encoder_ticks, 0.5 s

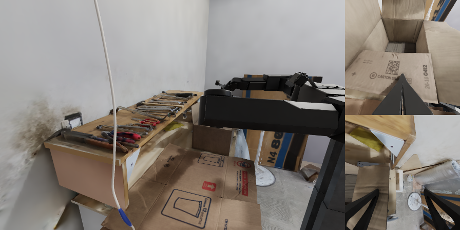R joints -96 85 97 -100 -67 -16 56, 451 -543 249, 63 -31 -71, -2 -92 38, 99. L joints 92 -13 -110 100 89 3 -16, 386 -151 175, 9 -81 -58, -99 -10 -1, 0. Camera 288 771 529, 37 -87 -32, -92 -39 0
955,3012,3152,912,1283,1869,2685,99,3094,1899,795,3190,3058,2080,1869,0

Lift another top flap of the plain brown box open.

960,3015,3156,910,1280,1866,2689,99,3082,1895,770,3194,3043,2080,1866,0
